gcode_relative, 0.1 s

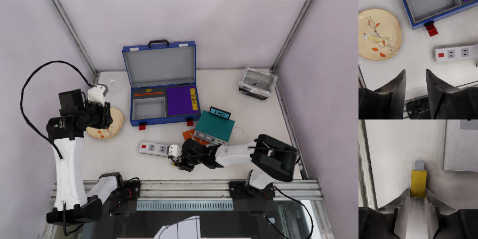R 113 19 19, 6 71 -70, 99 -10 -1, 19. L 218 305 289, 68 -18 -71, -26 -97 -1, 27. Camera -179 -3 962, 50 3 -86, 0 -100 -3

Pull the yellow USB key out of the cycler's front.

T1 G91 G1 X0.0 Y0.0 Z0.0 A0.0 B0.0 C0.0 S0.0
T2 G91 G1 X0.6 Y0.0 Z0.0 A0.0 B0.0 C0.0 S27.0
